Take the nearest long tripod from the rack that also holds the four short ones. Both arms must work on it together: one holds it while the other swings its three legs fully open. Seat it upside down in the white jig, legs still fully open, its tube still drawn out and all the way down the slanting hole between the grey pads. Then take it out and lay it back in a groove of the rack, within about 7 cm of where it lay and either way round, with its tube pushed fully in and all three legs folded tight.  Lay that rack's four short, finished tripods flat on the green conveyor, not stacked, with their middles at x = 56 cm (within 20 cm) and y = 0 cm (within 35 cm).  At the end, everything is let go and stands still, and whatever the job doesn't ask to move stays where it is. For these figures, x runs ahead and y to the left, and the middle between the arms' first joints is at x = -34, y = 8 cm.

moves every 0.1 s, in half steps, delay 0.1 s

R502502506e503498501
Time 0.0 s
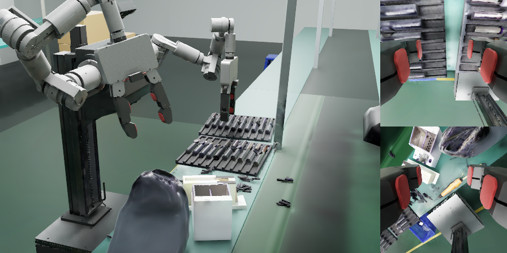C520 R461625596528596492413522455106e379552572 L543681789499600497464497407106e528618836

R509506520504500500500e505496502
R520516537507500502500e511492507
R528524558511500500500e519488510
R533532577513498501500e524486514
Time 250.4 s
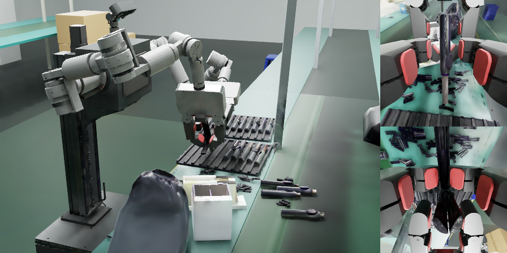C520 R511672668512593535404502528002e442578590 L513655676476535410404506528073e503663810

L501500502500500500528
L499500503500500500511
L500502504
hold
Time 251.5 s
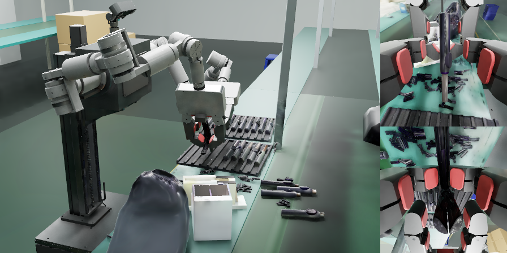C520 R511672668512593535404502528002e442578590 L513656677476536410404506528085e503663811

L497504491500500500513
L498502494
L499502496500500500489
L498502494500500500487
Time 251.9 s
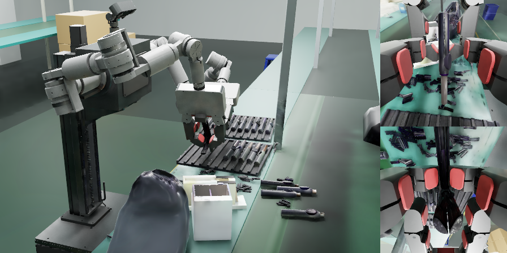C520 R511672668512593535404502528002e442578590 L512656675476536410404506528078e503663810

L497502492500500500506
L500502494500500500491
L500504496500500500515
L499502496
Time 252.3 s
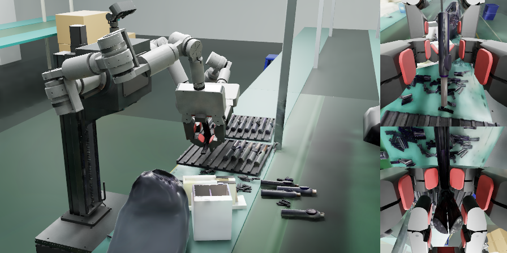C520 R511672668512593535404502528002e442578590 L512656674476536410404506528066e502663809

L499502496500500500507
L498502494500500500487
L500500494500500500487
L500502496500500500487
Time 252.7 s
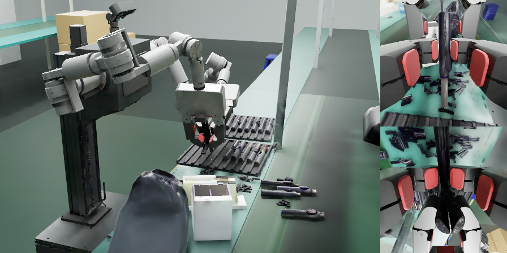C520 R511672668512593535404502528002e442578590 L512657673476536410404506528048e502663808

L499502498500500500487
L499500498500500500487
L499500498500500500487
L501500497500500500496
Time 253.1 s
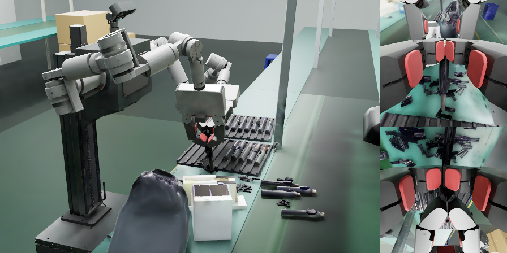C520 R511672668512593535404502528002e442578590 L512657673476536410404507529007e502663808

L501502497501500502487
L499502496500500500496
L499500496
L499500496
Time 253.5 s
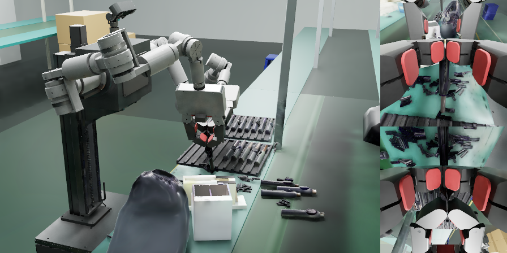C520 R511672668512593535404502528002e442578590 L512658672475536410404506529002e502663808

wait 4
L501498504
L501496508
L503498514
L505500519
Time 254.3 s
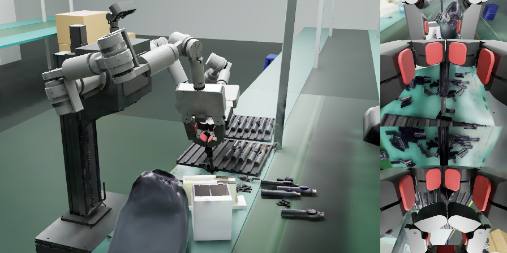C520 R511672668512593535404502528002e442578590 L512657673476535410404507528001e502664808

L507510519496500501540
L504522516494498500540
L503526514494498500540
L502524512494500500540
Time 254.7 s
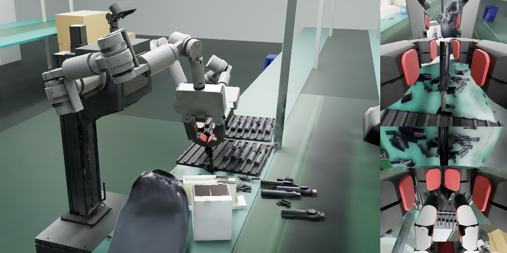C520 R511672668512593535404502528002e442578590 L513660676476533409404507528039e499666812

L503522509494500500540
L501522508494500502534
L501520508494498502530
L503518508494498500512
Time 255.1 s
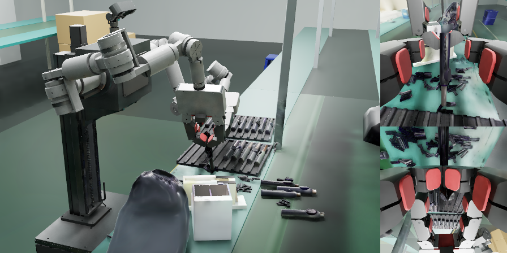C520 R511672668512593535404502528002e442578590 L514664678476529407404508527101e494670815

L502518506
L500512504496500500500
L500512504
L501512502496500501500
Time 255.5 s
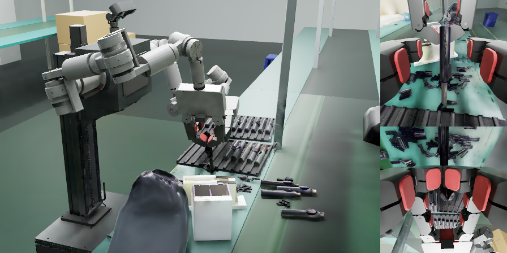C520 R511672668512593535404502528002e442578590 L514667679477526406404509526106e490672817

L501510502
L501510502496500500500
L501508502
L501508502496500501500
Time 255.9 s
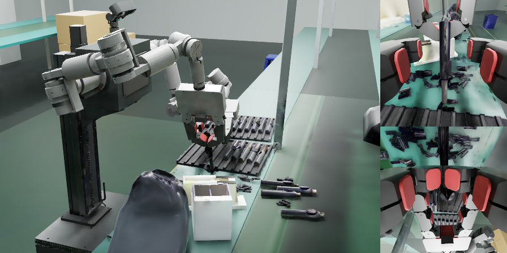C520 R511672668512593535404502528002e442578590 L514669680477523406404510526106e488674818

L499506503
L501506502
L500506500498500501500
L500504500
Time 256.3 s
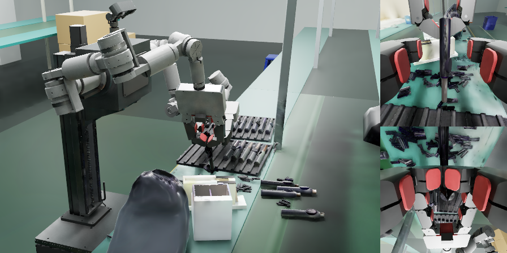C520 R511672668512593535404502528002e442578590 L514671680477522405404510526106e486674818

L498504501497498499500
L498504501
L500506500496500501500
L500506500
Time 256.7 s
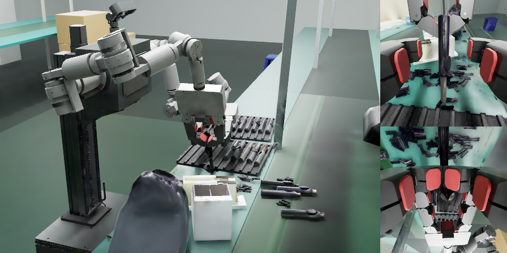C520 R511672668512593535404502528002e442578590 L514672680478520405404510525106e484675819

L500504500497500499500
L499504498497500499500
L499504498
L499504498496500501500
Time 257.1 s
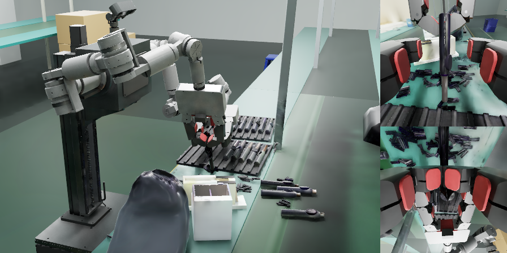C520 R511672668512593535404502528002e442578590 L514673680478518404404511525106e483676819

L499502498494498500500
L499502498
hold
hold
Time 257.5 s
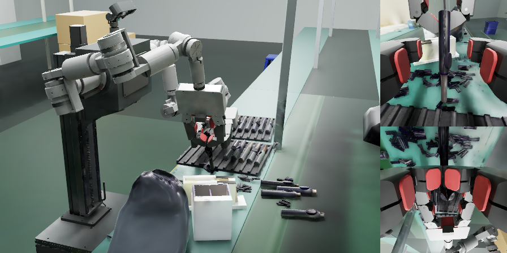C520 R511672668512593535404502528002e442578590 L514675680478516404403511523106e481677819

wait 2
L498498494500500500493
L498498488500500500493
L497496486500500500496
L498500488500500500487
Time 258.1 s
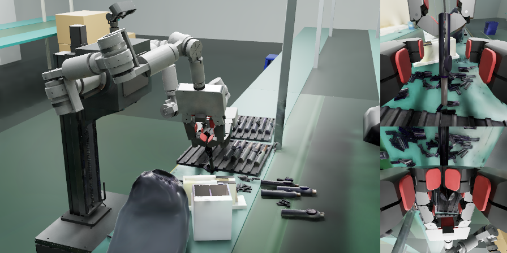C520 R511672668512593535404502528002e442578590 L514673679479515404403512523095e480677818

L498502490500500500487
L498500490500500500491
L499502492
L498502494
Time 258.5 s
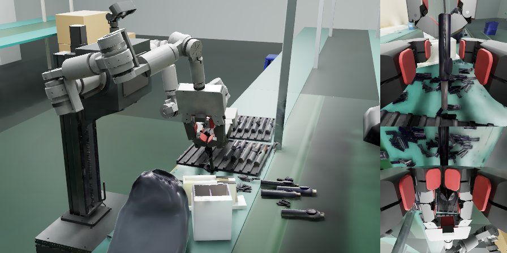C520 R511672668512593535404502528002e442578590 L513673677479515404403512523073e480677817

L499500496500500500487
L499500498500500500487
L499502498500500500487
L501502497500500500487
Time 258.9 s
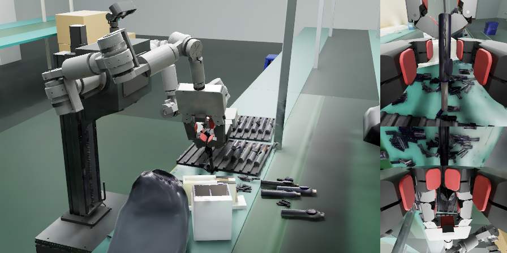C520 R511672668512593535404502528002e442578590 L513673676479515404403512523045e480677816

L500502496500500500488
L498502494500500500487
L498500494500500500491
L500500496500500500496
